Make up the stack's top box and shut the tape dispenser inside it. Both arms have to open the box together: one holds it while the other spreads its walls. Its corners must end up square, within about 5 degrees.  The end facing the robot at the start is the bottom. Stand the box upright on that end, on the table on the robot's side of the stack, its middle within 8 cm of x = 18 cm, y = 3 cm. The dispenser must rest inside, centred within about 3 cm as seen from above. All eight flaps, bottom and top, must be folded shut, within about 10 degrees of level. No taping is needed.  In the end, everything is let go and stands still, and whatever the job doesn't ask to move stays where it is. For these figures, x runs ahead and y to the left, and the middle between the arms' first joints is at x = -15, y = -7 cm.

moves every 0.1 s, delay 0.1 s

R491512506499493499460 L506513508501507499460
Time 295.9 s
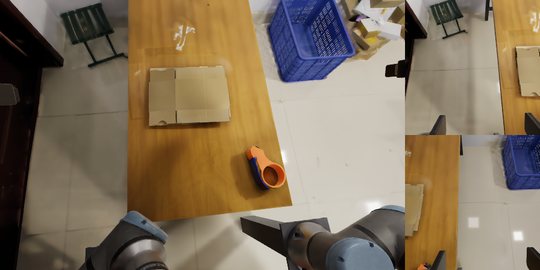C572 R600583310496588547599498511087 L419582291494588547600502510088

R482524512498487498460 L512526517501514499460
R468542521496477496460 L521545530502525498460
R457557528495469495490 L528560540503534497490
R448569533494462493460 L534573547503541496460
R442577537493457493460 L538581552504546496460
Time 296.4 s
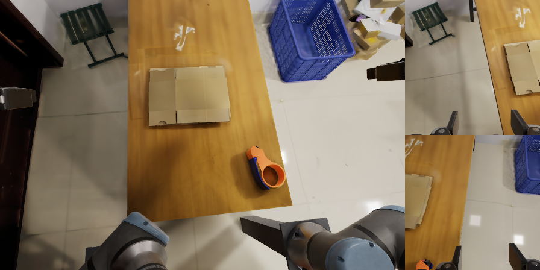C572 R592593315490590543595496531047 L424593298506587548599500488049

R438583539493454492460 L540586554504548496460
R436586540493453492460 L542588555504549496460
R435587540493452492468 L542589555504550496460
R435588540493452492484 L543590555504550495472
R435588540492451492492 L543590555505550495486
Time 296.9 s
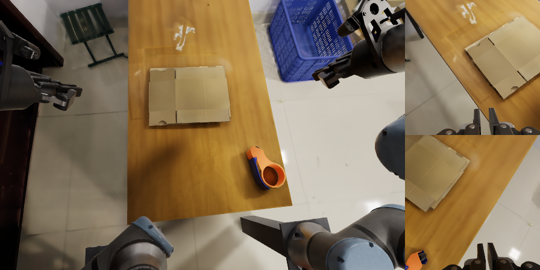C572 R575615326481593530573493568008 L434616313530585543584498445011

R435588540492451492493 L543591555505550495492
R436584540493453493500 L541588554505549495500
R439581539493455493500 L540586553505548496500
R444574535494459494500 L537579549504545496500
R449568532494462494500 L534574545504541496500
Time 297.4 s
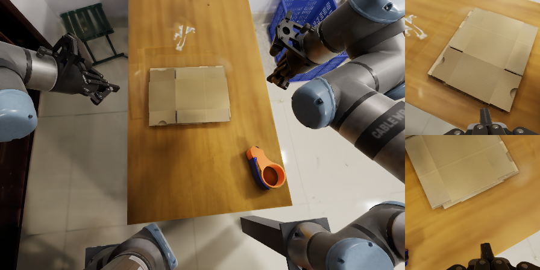C572 R556640338479597512531495595001 L446643329552582525546497411000

R456559528495467495500 L529564540503536497500
R461552525495471495500 L526556534503531497500
R472537518497480497500 L519540524502522498500
R482525511498487498500 L512526516501514499500
R489514506499493499500 L507515509501508499500
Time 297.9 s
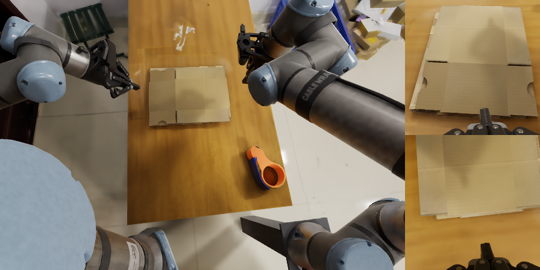C572 R543657346482598501499499600001 L455661340561579507512500401000

R494507503499496500500 L503508505500504499500
R497503502 L501504502
R498502501 L501502501
hold
hold
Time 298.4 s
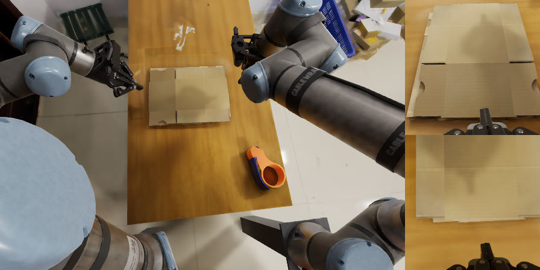C572 R541660347482598499494500600001 L456664342562579504506500400000

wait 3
R499508500501501495500 L498506501500500507500
R498518500501501491500 L497514501499500514500
R495529500501501486500 L495524502499500524500
R494537499501501483500 L494532502498501532500
R493538499501501483500 L494535502498501534500
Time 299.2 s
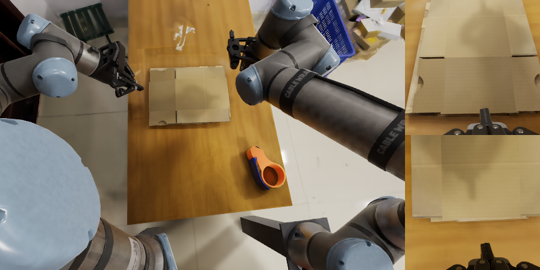C572 R541665347490599499494500600001 L455668342551586502506499400000

R493537500501501484500 L494535502499501534500
R494532500501500486500 L495533502499500529500
R495528500501500489500 L496531502499500525500
R495525500501500491500 L498528501499500520500
R496523500501500493500 L500527500499500517500
